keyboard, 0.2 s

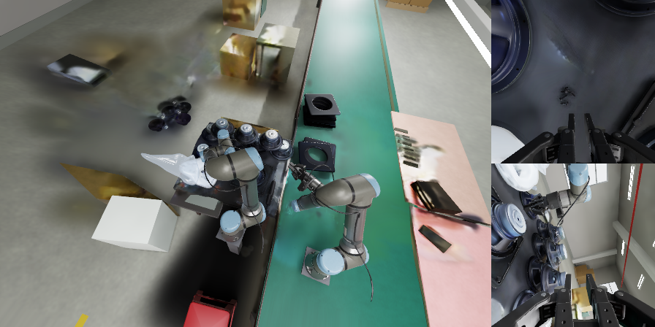R 306 1055 673, -68 0 74, 18 -97 16, 23. L -142 1244 833, 0 100 0, 99 0 13, 17. Camera 1304, 1 84 55, 100 -1 0

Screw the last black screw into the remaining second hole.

L> q21
